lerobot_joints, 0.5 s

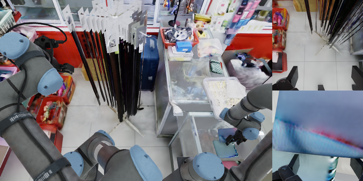R joints -131 -134 -122 -31 86 -47, 209 -689 21, -26 12 -96, 8 -99 -15, 83. L joints -45 -54 -111 -85 71 40, 371 365 614, 45 -2 -89, 0 -100 2, 87. Camera -134 36 1196, 57 -2 -82, -1 -100 2
{"right_j1.pos": -130.7, "right_j2.pos": -134.0, "right_j3.pos": -122.1, "right_j4.pos": -30.6, "right_j5.pos": 85.7, "right_j6.pos": -46.6, "right_grip.pos": 95, "left_j1.pos": -45.4, "left_j2.pos": -54.0, "left_j3.pos": -111.5, "left_j4.pos": -85.2, "left_j5.pos": 71.2, "left_j6.pos": 40.2, "left_grip.pos": 99}

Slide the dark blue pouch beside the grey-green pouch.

{"right_j1.pos": -127.9, "right_j2.pos": -132.1, "right_j3.pos": -121.2, "right_j4.pos": -32.9, "right_j5.pos": 86.2, "right_j6.pos": -39.2, "right_grip.pos": 96, "left_j1.pos": -45.4, "left_j2.pos": -54.0, "left_j3.pos": -111.5, "left_j4.pos": -85.2, "left_j5.pos": 71.2, "left_j6.pos": 40.2, "left_grip.pos": 99}
